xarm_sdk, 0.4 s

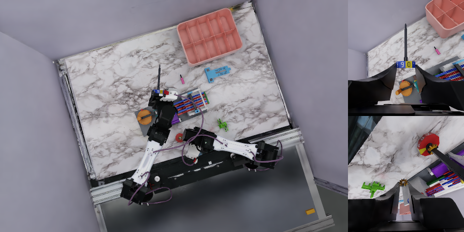R 182 -67 74, 6 14 -99, 60 79 15, 22. L 415 69 226, 91 -15 -39, -30 -88 -36, 50. Camera 228 49 1462, 5 -1 -100, -29 -96 0
right.set_servo_cartesian([182.2, -66.8, 73.6, 171.6, -2.1, 143.0])
right.set_gripper_position(205)
left.set_servo_cartesian([414.6, 69.1, 225.5, -137.0, -58.0, -56.9])
left.set_gripper_position(472)

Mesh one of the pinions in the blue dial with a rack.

right.set_servo_cartesian([202.6, -92.2, 100.8, 178.7, -4.9, 110.5])
right.set_gripper_position(0)
left.set_servo_cartesian([414.6, 69.1, 225.4, -137.0, -58.0, -56.9])
left.set_gripper_position(78)
